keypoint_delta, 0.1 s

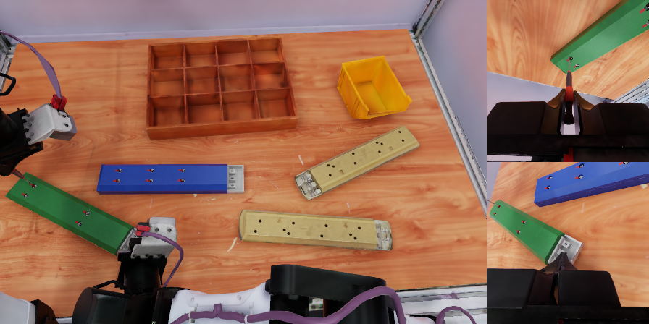R -195 670 164, -29 39 87, 90 41 11, 0. L -422 581 290, -2 100 1, 42 1 -91, 13. Camera 697, 2 89 46, 100 -2 0

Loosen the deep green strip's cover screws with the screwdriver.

R509520497503516495504513495 L501497500495500513506500489
